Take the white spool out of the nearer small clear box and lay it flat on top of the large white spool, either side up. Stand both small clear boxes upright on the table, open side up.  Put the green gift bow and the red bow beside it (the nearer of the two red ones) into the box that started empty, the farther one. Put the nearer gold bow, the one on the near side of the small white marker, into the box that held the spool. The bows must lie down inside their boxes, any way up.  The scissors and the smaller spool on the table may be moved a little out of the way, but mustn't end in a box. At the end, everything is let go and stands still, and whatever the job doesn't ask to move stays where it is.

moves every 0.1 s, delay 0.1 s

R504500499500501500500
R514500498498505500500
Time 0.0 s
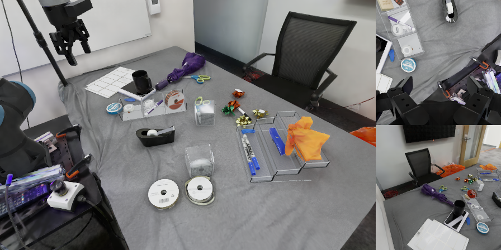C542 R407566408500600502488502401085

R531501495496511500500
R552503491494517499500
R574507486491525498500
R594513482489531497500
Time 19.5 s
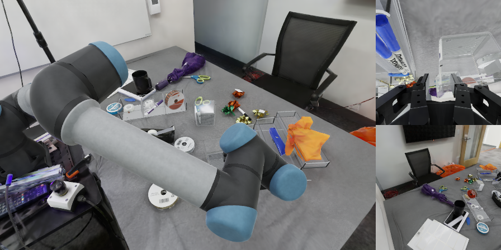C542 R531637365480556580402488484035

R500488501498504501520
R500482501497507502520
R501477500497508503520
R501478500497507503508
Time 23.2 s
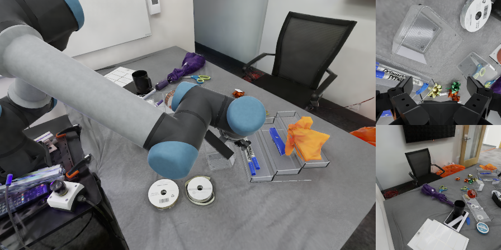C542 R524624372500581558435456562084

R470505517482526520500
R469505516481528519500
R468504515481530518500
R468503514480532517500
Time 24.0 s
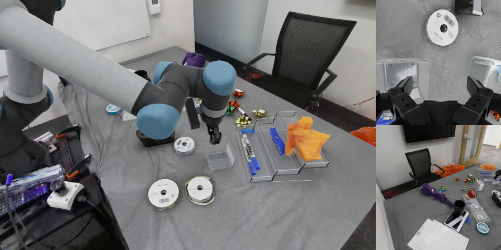C542 R509626379496595530490470595084

R471498507481534506500
R472497506482533505500
R473496505483532503500
R475496504484530501500
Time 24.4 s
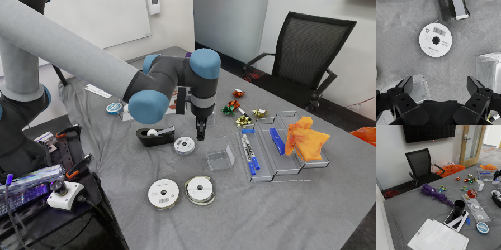C542 R503626381497598517515483597084

R477496503486528500500
R480496502487525499500
R483496502489522499500
R486496501491519499500
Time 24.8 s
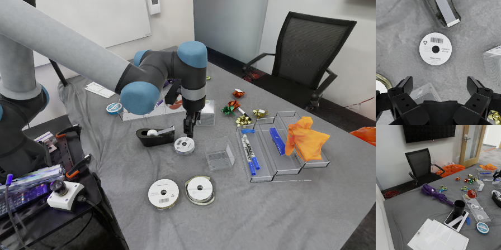C542 R497625382499600505538496592084

R488496501493515499500
R491497500495511499500
R494498500497507499500
R497499500498504499500
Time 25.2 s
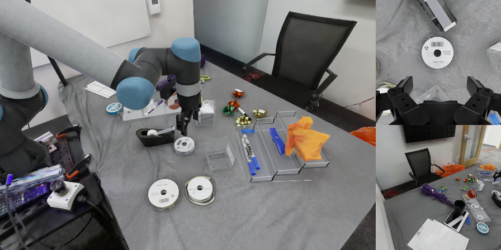C542 R495625382500600501547499588084

hold
hold
hold
hold
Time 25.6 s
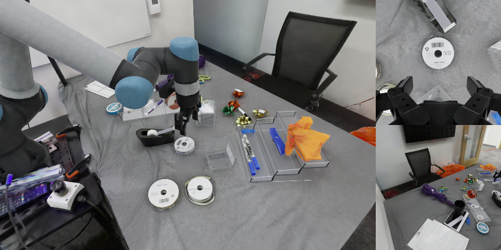C542 R495624382500600500549500587084

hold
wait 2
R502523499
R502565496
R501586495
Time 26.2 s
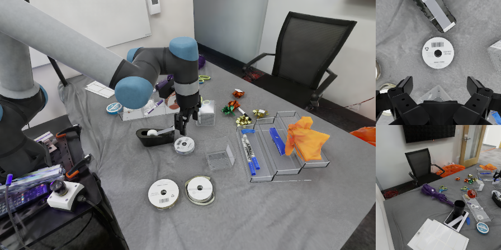C542 R495629382501600500549500587084

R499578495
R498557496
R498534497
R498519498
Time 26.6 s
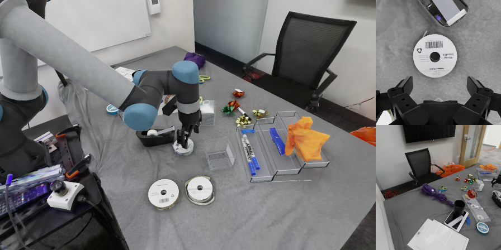C542 R495644381501600500549500587084

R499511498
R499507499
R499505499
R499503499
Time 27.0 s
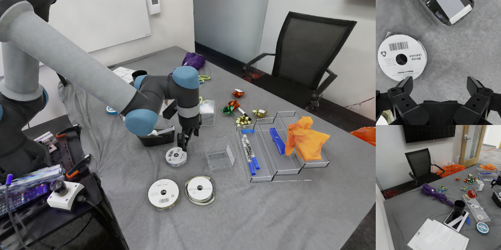C542 R495646381501600500549500587084

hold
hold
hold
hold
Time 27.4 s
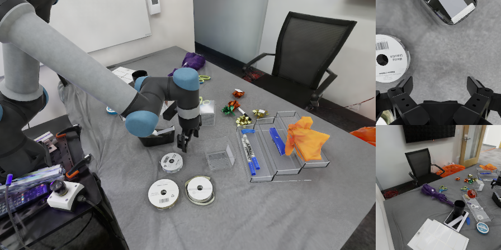C542 R495646380500600500549500587084

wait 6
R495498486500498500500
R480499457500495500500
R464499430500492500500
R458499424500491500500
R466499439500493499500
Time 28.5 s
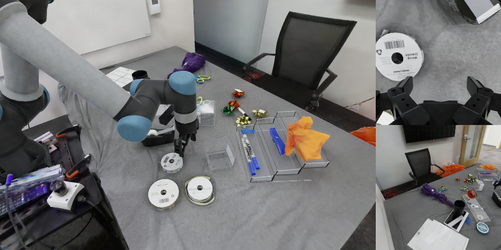C542 R488646368500600500544500590084

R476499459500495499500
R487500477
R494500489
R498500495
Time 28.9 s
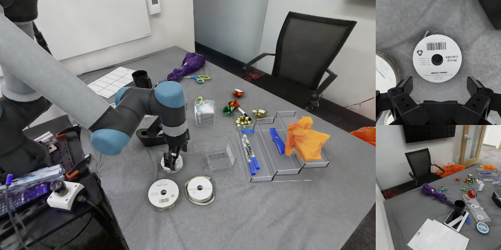C542 R483646360500600500541500591084

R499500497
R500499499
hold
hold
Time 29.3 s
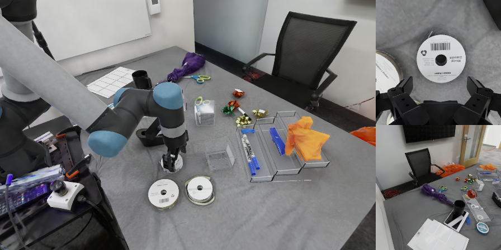C542 R483646360501600500541500591084

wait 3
R500506502
R500512503
R500513503
R498518503
R496521503
R495524503
